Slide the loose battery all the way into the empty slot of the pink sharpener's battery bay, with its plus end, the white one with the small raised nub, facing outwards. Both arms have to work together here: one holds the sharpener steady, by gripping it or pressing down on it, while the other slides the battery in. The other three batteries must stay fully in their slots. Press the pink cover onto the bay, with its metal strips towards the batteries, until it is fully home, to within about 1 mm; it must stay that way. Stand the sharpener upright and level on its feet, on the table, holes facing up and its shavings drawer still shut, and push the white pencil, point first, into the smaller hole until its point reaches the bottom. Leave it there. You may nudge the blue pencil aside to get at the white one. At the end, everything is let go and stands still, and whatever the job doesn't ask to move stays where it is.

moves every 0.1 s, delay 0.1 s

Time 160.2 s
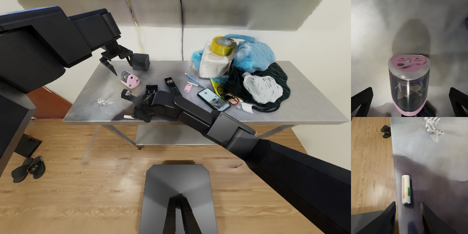C560 R451601312422562510513500599032e562589287 L430592374500600501561500579094e416524307

R494510502499499499500 L501520498
R497508502 L501515499
R496506502 L500514499
R496506501 L500517496
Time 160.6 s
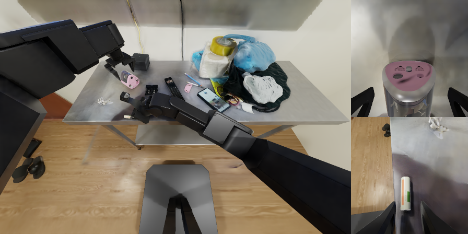C560 R448604313422562509512500599032e560588288 L430597375500600501560500580094e417529307

R497506500e499495505 L500516496
R498505500500499500500e501494506 L501514496
R500504501 L502510497
R501504501 L502510497
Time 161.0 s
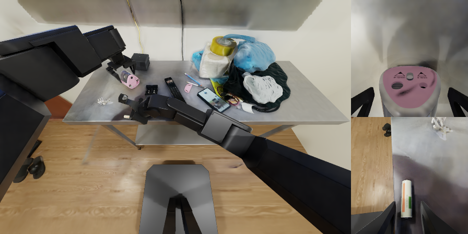C560 R447606313422562509511499599032e559587289 L429601374500600500560500580094e418531307

R501505500 L501512497
R501505499 L501513496
R501504500499500500468 L500511496499500499461
R501502499498500500468 L501507496499500499461
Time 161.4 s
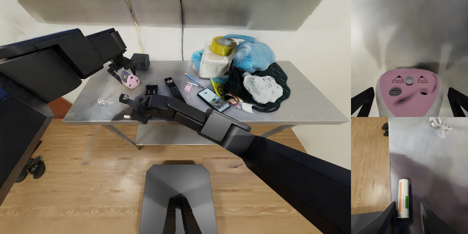C560 R446607313422562509511499599018e559587289 L429603374500600500561500580080e418532307

R501502499498500500482 L501504497499500499476
R501501499499500500488 L501504497499500499480
R501501499499500500488 L501504497499500499479
R501501499499500500488 L501504497499500499479
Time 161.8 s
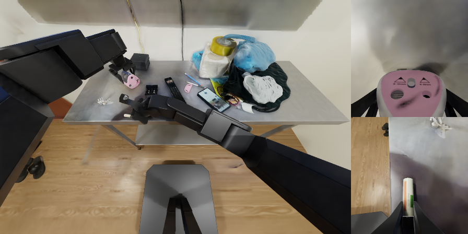C560 R446607313422562509511499599013e559587289 L429603374500600501561500579077e418533307

L500504497
L500504497
L499504497
L499504497
L500504497
L500504497
L500504497
L500504497
L500504497
L501504497
L500504497
L500504497
L500504497
R500496500 L500501497
R501492500 L501499497498500499490
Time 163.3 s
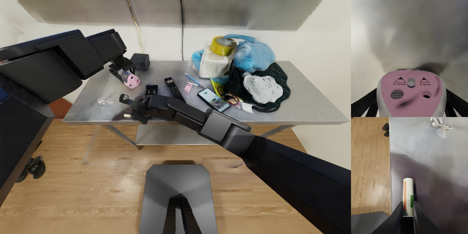C560 R446607313422562508511500599013e559587289 L430603375500600501560499580077e418532307

R503481500 L501492497496500496490
R504472499 L499485499496500495490
R507461503502504503490 L497477500497500497490
R512455507503507503490 L499472500497500497490
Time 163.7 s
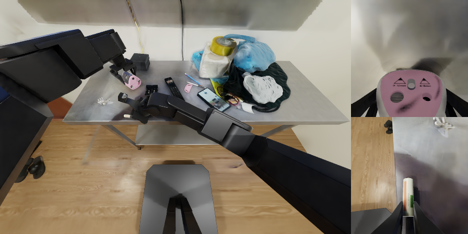C560 R448602313424564509513502599013e559587289 L433603371509599492562501579077e418531307

R518457507503511503490 L505468497499503497490
R521458508502515503490 L509465493501505498490
R514470504503509503490 L507471496502505499490e489474496
R514473502503509504490e506501498 L513475492502506499490e491474496
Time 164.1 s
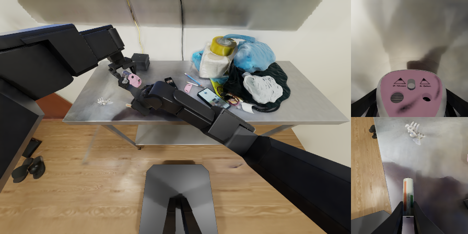C560 R455588316426563522529501596013e562587289 L437598366516598485564501576077e416527306

R521474508502515501490 L514472488502508501490
R517476503503510501490 L513474490502507499490
R514473503503510503490 L514475490502507500490
R520475507502515502490 L518474485501507499490
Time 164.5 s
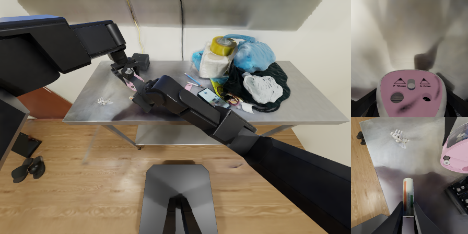C560 R462583320432565535546500589013e563587289 L443594359514597482571502571077e413523305

R514477504502510504490 L514475490502506498490
R515477503503511504490e504496504 L514476490502506498490
R522478508503517502490e503493506 L516476486501506498490e495481496
R522476505504516501490 L515475488502507498490e495480497
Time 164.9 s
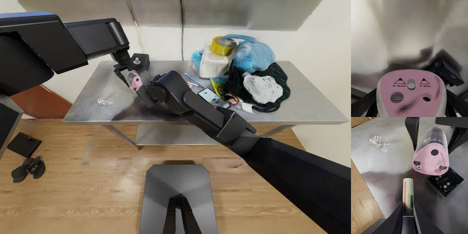C560 R470577323441564549565501576013e563588288 L451591351518595477576501565077e411522304

R521475506504515502490 L508476497504505501490
R512482503504508502490 L500483502504502501490
R505487505503506502490e503488511 L497486504504501501490
R506491511503508502490e502487513 L496486506504500501490
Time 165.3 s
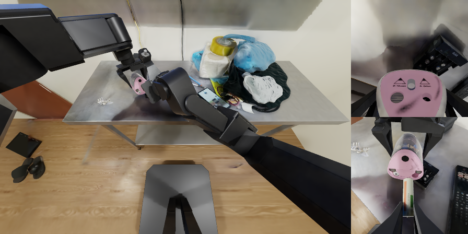C560 R476573326449563558577502564013e563586290 L455589348517596476579501561077e411519304

R501495512505505499490 L496486507503500501490
R500504510502503499490 L496486507503499501490
R498508509 L496486508504499501490
R498506507e503493506 L497489507503500501490
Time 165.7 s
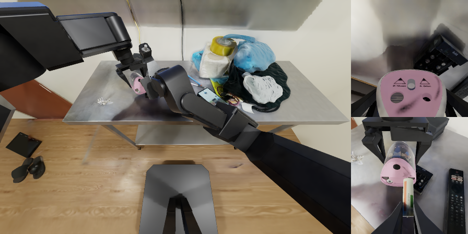C560 R476572330452560563579499561013e563583293 L454587349516596477579501561077e410518304

R498505505e504491507 L498493504
R498505505 L498496501
R499503508
R499505505
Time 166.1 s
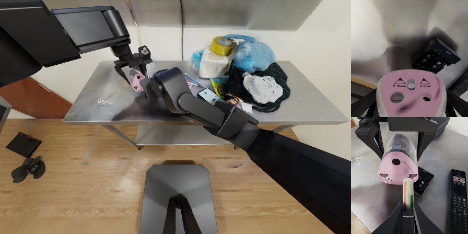C560 R474574332452561563579500561013e563582294 L454585350516596479579500561077e410517304

R500502503e503493505
Re503493505
R502498502
R502498502
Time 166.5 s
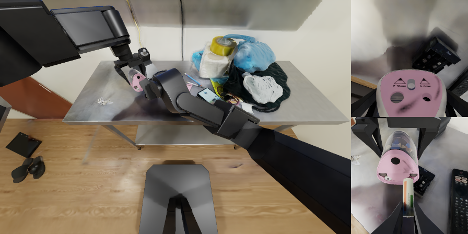C560 R474575332452561563579500561013e563581295 L454585350516596479579500561077e410517303

R502499502
R501498501
R501499501
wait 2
R499503502501500501490
R498508503
R498515503500501501490
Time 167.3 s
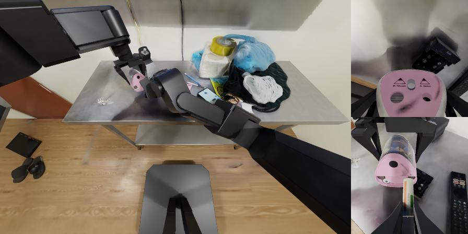C560 R474574333451558565580499561013e564581294 L454585350516596479579500561077e410517303

R498518503500501501490
R498520500
R498517500499500500490
R498513501
